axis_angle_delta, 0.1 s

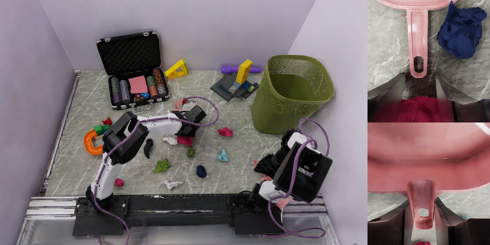R 143 -348 31, -20 18 -96, -54 80 27, 26. L 338 -27 18, 57 -3 -82, -9 -100 -3, 42. Camera -180 9 947, 52 -3 -85, -2 -100 3

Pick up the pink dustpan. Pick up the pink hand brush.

right gripper: 4.0
left position: 1.0 -0.5 0.1; rotation: -0.42 -0.32 0.85 0.1; gripper: 4.3
